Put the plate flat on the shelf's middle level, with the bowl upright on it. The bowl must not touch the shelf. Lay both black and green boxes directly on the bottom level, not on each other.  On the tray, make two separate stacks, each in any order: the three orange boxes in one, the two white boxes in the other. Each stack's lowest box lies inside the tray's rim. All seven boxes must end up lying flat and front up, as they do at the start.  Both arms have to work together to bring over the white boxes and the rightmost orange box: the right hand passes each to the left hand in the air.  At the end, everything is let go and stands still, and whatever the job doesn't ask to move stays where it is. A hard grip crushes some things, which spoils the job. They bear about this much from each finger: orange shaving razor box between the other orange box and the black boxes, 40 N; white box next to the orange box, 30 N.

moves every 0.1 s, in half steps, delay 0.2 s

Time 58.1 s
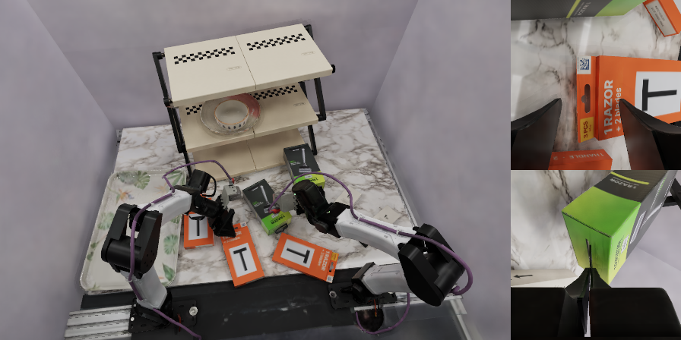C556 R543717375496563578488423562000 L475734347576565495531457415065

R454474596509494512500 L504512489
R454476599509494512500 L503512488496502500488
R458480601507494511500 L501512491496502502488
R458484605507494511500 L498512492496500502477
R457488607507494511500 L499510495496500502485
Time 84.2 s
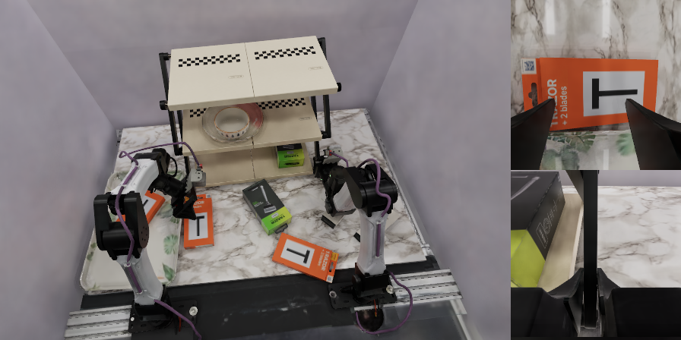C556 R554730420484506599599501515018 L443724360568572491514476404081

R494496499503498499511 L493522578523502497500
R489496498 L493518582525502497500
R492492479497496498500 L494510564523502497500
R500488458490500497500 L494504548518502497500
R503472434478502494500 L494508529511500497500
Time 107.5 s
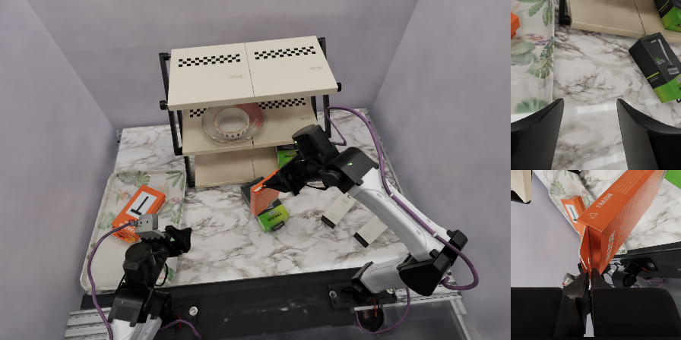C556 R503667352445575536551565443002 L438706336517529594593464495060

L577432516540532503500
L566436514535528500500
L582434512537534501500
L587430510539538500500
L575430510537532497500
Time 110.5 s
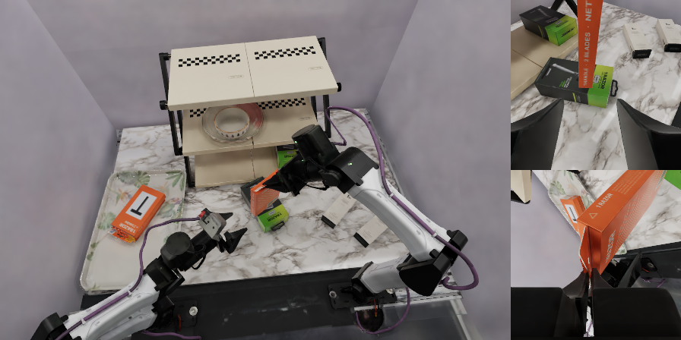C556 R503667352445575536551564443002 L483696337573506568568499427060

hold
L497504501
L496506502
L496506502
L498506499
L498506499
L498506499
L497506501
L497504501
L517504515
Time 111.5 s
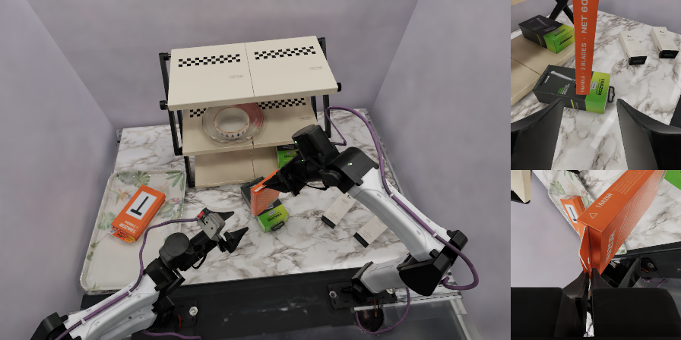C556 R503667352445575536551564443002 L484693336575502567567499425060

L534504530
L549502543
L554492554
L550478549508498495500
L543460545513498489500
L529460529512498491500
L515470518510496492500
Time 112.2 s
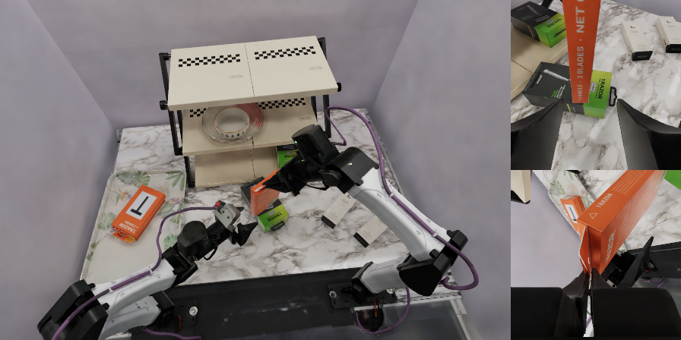C556 R503667352445575536551564443002 L492698343575509566566498425060

L505474510509496494500
L504478509506496494500
L502482508505498496488
L502484508504498498488
L503486507504498498475
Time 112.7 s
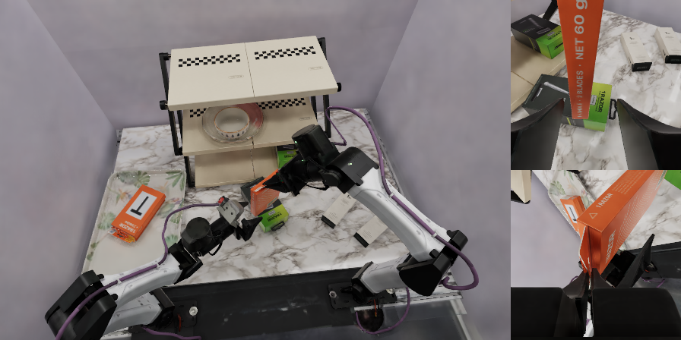C556 R503667352445575536551564443002 L494696345575505566566499425059

L501492505503498499483
L501500503502498501460
L500504500500500500465
L500502500500500500475
R498500496
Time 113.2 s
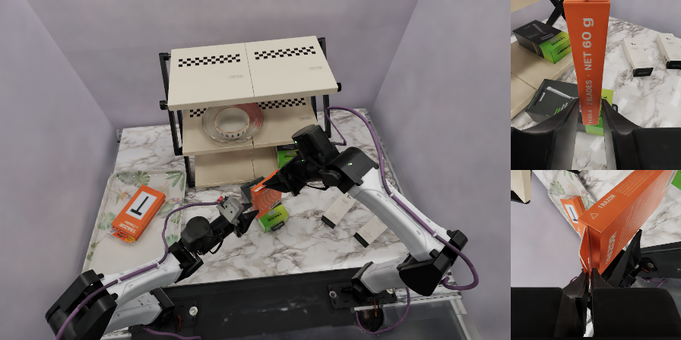C556 R503667352445575536551565443002 L495694346574503567567499426012

R498500496497500501514
R499500497497500501511
R499500497497500501519
R499504497498500499509
R501506498498500499507
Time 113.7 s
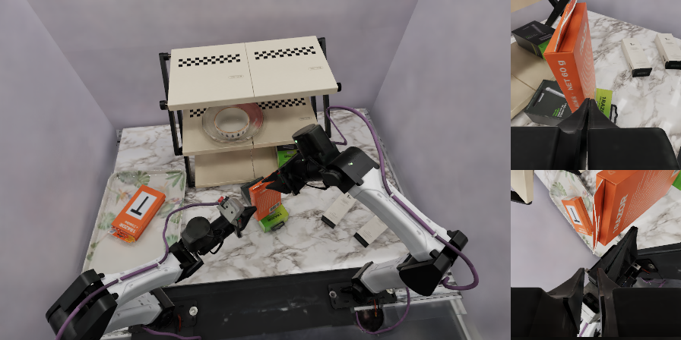C556 R503667353445575537551565443013 L495694346575502567567499425000

R501506498
R515484483
R528462470
R534450462
R550440456 L482504484
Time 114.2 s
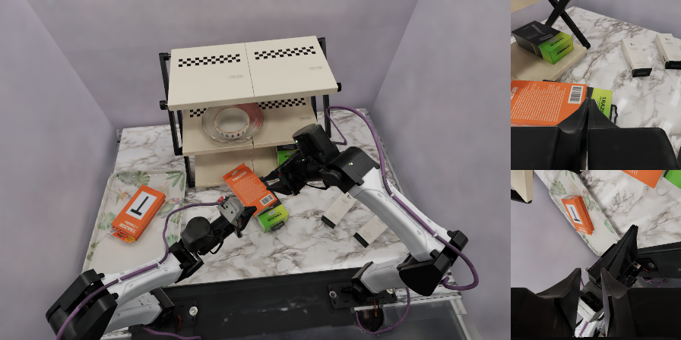C556 R503667352445575536551565443021 L495693346575502567567499425000

R564446452 L463504468
R575452454 L446504454499500502500
R560470466496500495500 L454508460
R569494479495500490511 L453522477493492515500
R578518486492498486511 L451542489486486527500
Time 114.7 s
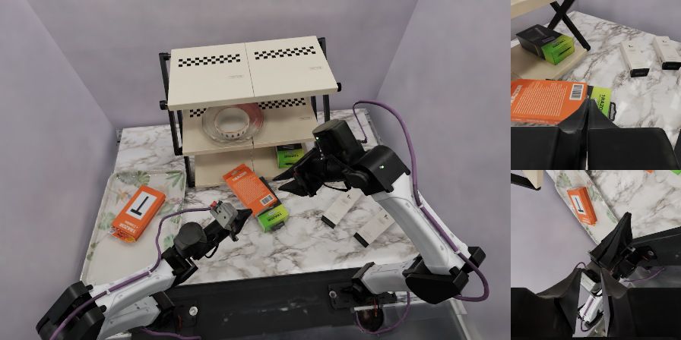C556 R511654345443573538549567444021 L491690342574498567567499426000

R591526492493500484508 L440554494481482535500
R585540502495498481519 L436546498483476539500
R572556504495494478519 L437538508484474542500
R555568510493494477514 L442534514485474540500
R551586519489494475518 L443534513485476540500
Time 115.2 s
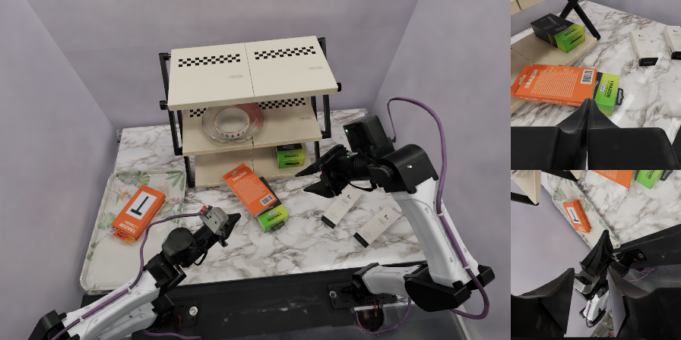C556 R526654345449576539549564441042 L483691340569507572572503431000

R553588525489496475517 L443534510486476538500
R556590531490496473513 L441528509488474539500
R541568525494496480500 L451520508491480530500
R542568528492496479508 L452516506491480530500
R547572535492496479508 L450516505491480530500
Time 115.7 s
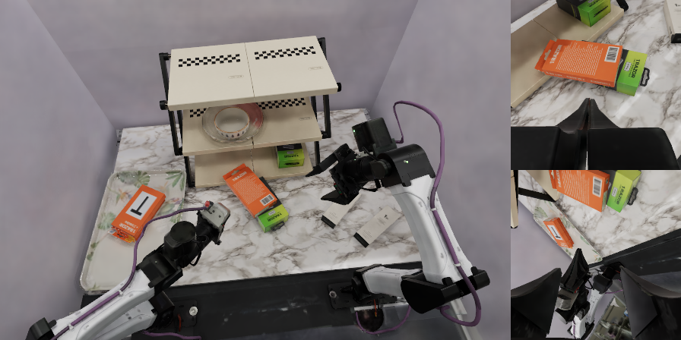C556 R536666349459584536556554437066 L475694342555523580580513441000

R559586542489498475506 L448514506492478533500
R550576537490498478500 L455510505492482528500
R549576534490496478500 L453516504491482530500
R553574536492496479500 L450518505490482532500
R562586540489498475500 L448516506489480533500
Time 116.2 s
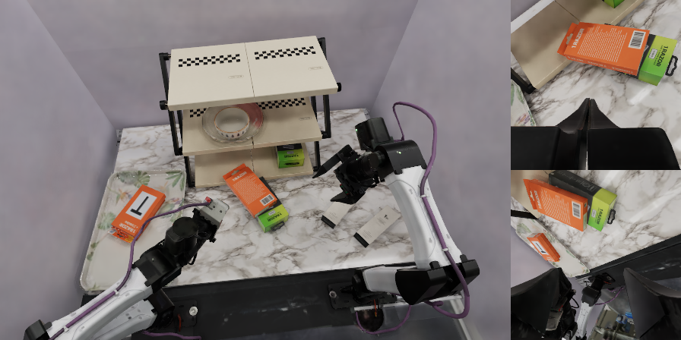C556 R544676354467589531561545434074 L468695344543532585583522450000

R553576532490498478500 L456514504490482529500
R553576532487496478500 L453512504491480530500
R556576531487496478500 L448514506490480532500
R567586536484498476500 L443514505489478533500
R556578527485498479500 L450510502492482528500
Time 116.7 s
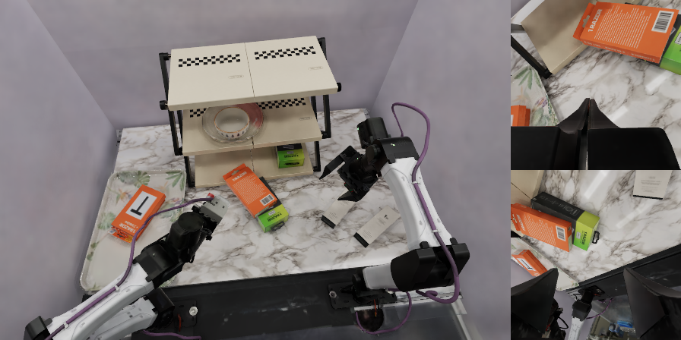C556 R551685359475593527564537433074 L463696345531540586584530456000

R556578527485496479500 L447510503492480528500
R559576526485496479500 L444510504491478530500
R567584529482496480500 L440508506489476533500
R558576521481496481500 L447506503491480530500
R559578519480494483500 L445506502491480530500
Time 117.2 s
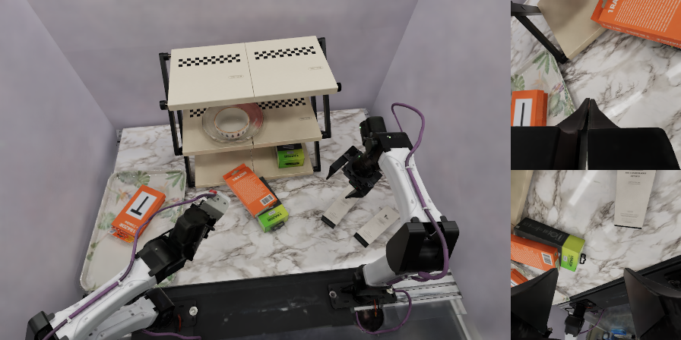C556 R561697367485597520568525431074 L456698347515547587583541464000

R559578519478494482500 L442506500490478532500
R567582524476494481500 L437506504491476534500
R559568519480496483500 L445504502491480530500
R558562523483494482500 L439506501490478532500
R562558526484494484500 L434504500490474536500
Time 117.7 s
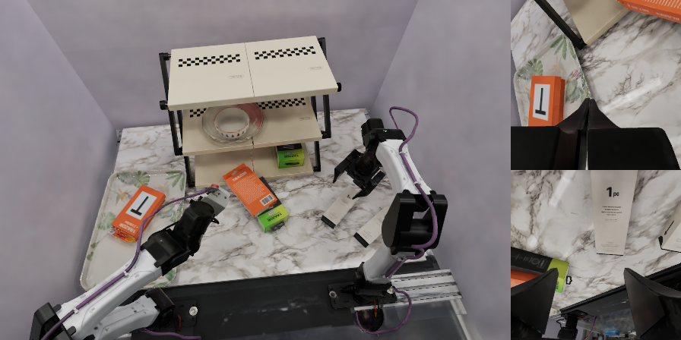C556 R569709371491599509570513430074 L450698348500551586581550470000

R561554527484494484500 L436502501491474534500
R547546515487496487500 L426504502490470540500
R532528498489496491500 L419502503488468544500
R519508492492496493500 L411500505486464550500
R517504491494498494500 L407500503485462552500
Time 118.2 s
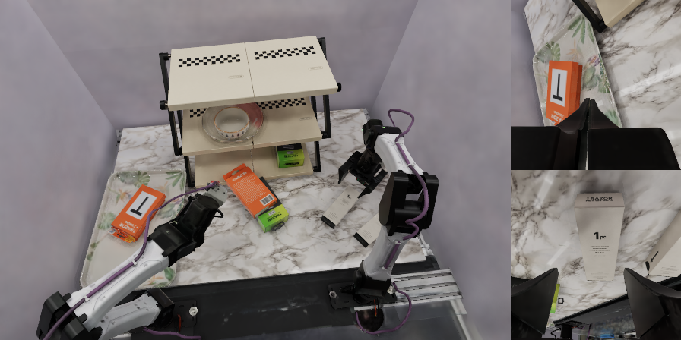C556 R577720377497600500572502430074 L442700351480553582575563478000

R515504490494498494500 L407498500484462553500
R516506489494498494500 L406496497486462555500
R513508489493500496500 L406492497485462556500
R511506490495500497500 L408490498485462556500
R505506491 L409488496485462556500
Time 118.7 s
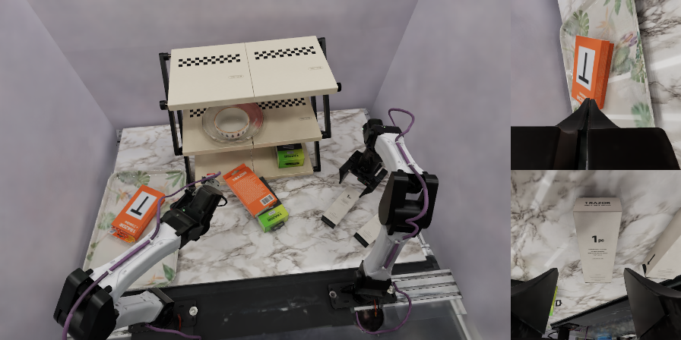C556 R578720378499600501573501431074 L429703354451550571561578487000

R500504493 L410484497485462556500
R498504492 L412482496485464556500
R497504493 L415480498485464556500
R497502493 L422502497488468551500
R498502496 L432522501489470545500
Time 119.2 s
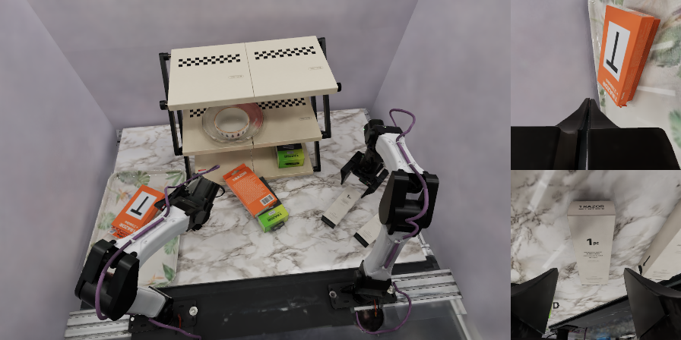C556 R580720377500600499573499431074 L415705356425538554540591491000

R498502496 L453518497494480534500
R498502496 L466532491494488525500
R497502498 L476534486496494519500
R497502498 L479540488495494516500
R497502498 L479532488494494513500
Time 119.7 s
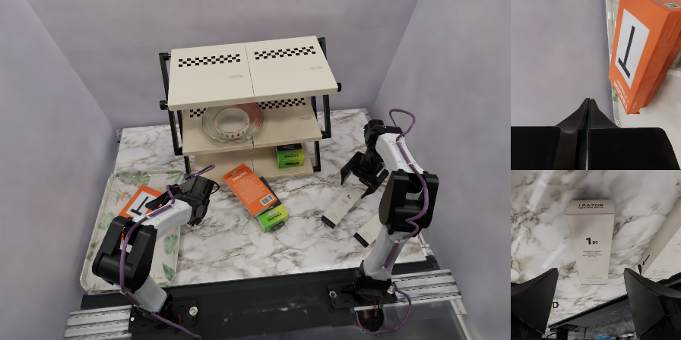C556 R580720377500600499573499431074 L406711358414526543525596492000

L482526487494494513500
L484520484496494511500
L484520484493494512500
L484520481491494511500
L483518478490494513500
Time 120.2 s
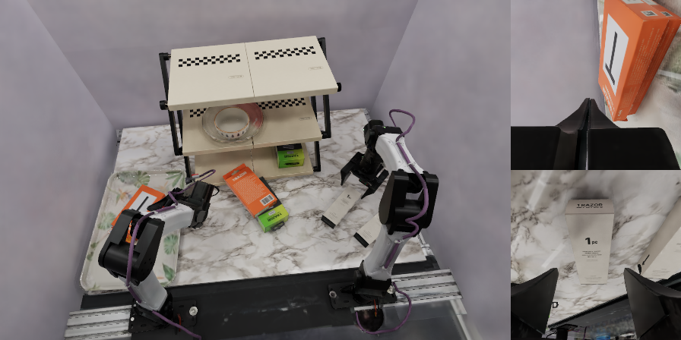C556 R580721377500600498573499431074 L405718359413525543524597493000

L483516478491494511500
L485516479491496511500
L483516478490496513500
L483512478490494513500
L485506479490494513500
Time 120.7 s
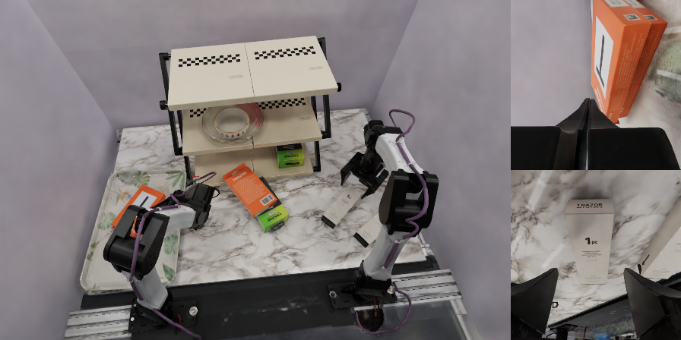C556 R580721377500600498573499431074 L405722360413525543524597494000

L485500479491494511500
L485494479491494511500
L485494479491494511500
L485494479491494511500
L486494480491494511500
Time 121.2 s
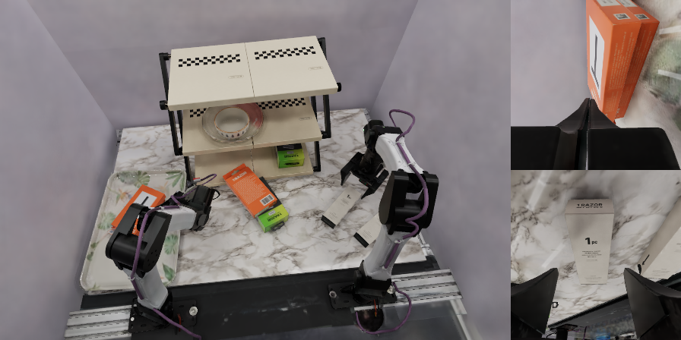C556 R580721377500600498573499431074 L405723359413524543524597493000

L490498482492496509500
L494500487494498506500
L496502491
hold
hold
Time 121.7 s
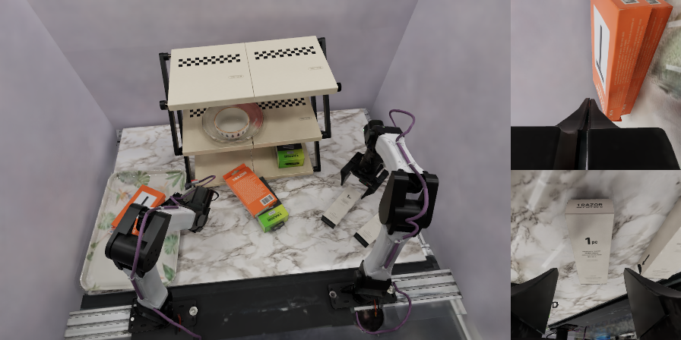C556 R580721377500600498573499431074 L403722357411522540520598491000

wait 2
R500464500 L518476494
R500428500 L534450486
R498406496505490491500 L554424481504500493514
R494398494514478485500 L566402479513498487506
R491428476516466477500 L548420475518492474509
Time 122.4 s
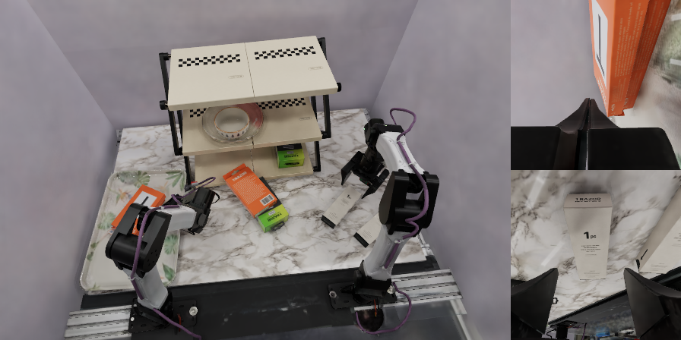C556 R579719376500600497573498431074 L403722355410522538518597487000

R489442468520458470500 L526448469520486463500
R493450473528454465500 L510480468522484452511
R499462478529452464500 L509496477524482444507
R503468490532452463494 L513502489527482439512
R504472498533452461494 L520502498531484437508
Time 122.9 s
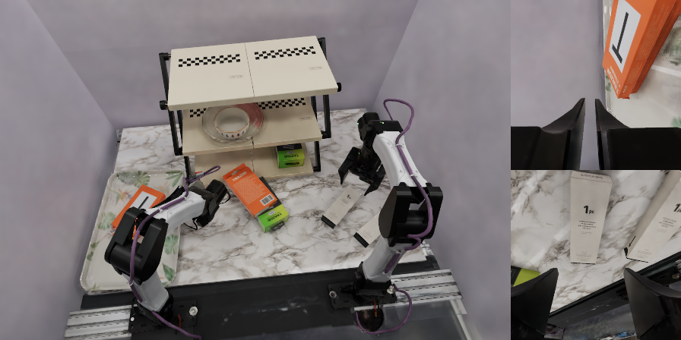C556 R576707371510599505584494445074 L412710354413529539531595498013

R503470502534452462494 L522504502531484437512
R502466504536452463500 L526504504531486437508
R501464505536452463500 L528502508532486435512
R501464505537454462500 L532502510533486434508
R500464507537454462500 L537500513536488433511
